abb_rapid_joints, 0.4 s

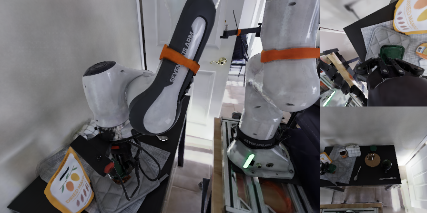R joints 10 6 20 -145 -5 150 147, 397 235 102, -1 0 -100, 92 -38 -1, 12. Camera 182 498 547, 27 -80 -54, -95 -30 -3
MoveAbsJ [9.9,6.2,20.1,-144.6,-5.1,149.9,146.6], vmax, fine, tool0;
g_MoveTo 11.8;

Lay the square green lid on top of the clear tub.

MoveAbsJ [10.2,10.4,19.3,-144.7,-10.1,154.3,150.3], vmax, fine, tool0;
g_MoveTo 0.2;
